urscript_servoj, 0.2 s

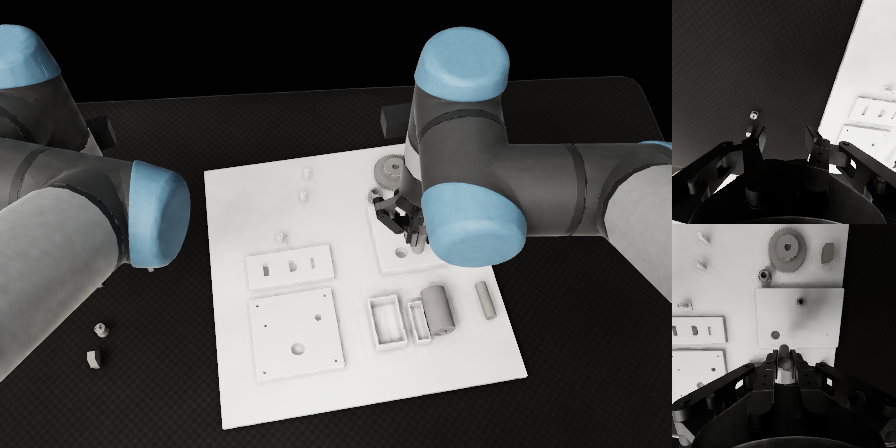R joints -180 -75 112 -127 -90 -9, 522 -119 100, 0 0 -100, 16 -99 0, 15. L joints -193 -80 113 -114 -97 -31, 473 244 114, -19 -8 -98, 32 -95 2, 51. Camera 153 -8 760, 50 0 -87, -1 -100 0
servoj([-3.1501, -1.3104, 1.9608, -2.2184, -1.5690, -0.1642]) # right
rq_move(209) # right
servoj([-3.3755, -1.3884, 1.9769, -1.9927, -1.6926, -0.5404]) # left
rq_move(103) # left

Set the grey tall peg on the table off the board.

servoj([-3.1826, -1.3643, 1.9835, -2.1855, -1.5689, -0.1955]) # right
rq_move(255) # right
rq_move(104) # left
